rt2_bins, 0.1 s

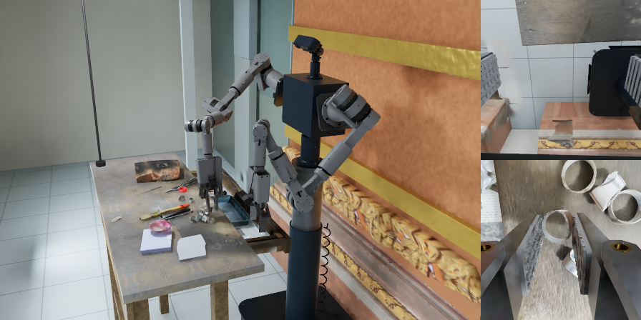R 443 108 44, -1 17 -99, 100 -1 -1, 22. L 382 434 113, 2 1 -100, -3 -100 -1, 81. Camera 894 1675 836, -32 -88 -34, -94 34 0

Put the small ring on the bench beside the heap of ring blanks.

0 129 127 124 128 128 128 202 128 128 128 128 128 128 0
